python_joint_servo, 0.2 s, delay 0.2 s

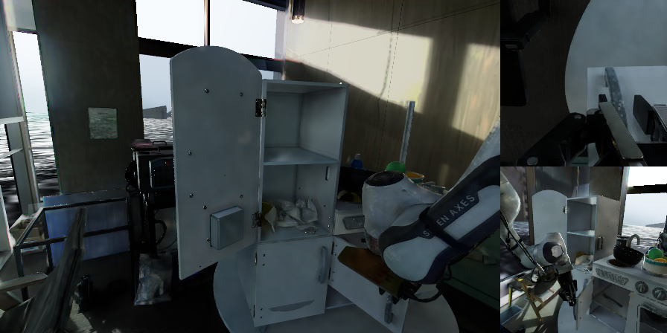R joints -41 -23 42 -164 -11 149 93, 363 -71 301, 3 -34 -94, 100 8 1, 32. Camera 56 496 746, 87 -45 -22, -45 -89 3
arm.servo_j([-0.712, -0.393, 0.728, -2.856, -0.197, 2.594, 1.622])
arm.gripper.move(0.032)

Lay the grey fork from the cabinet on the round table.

arm.servo_j([-0.575, -0.477, 0.570, -2.835, -0.061, 2.503, 1.335])
arm.gripper.move(0.038)
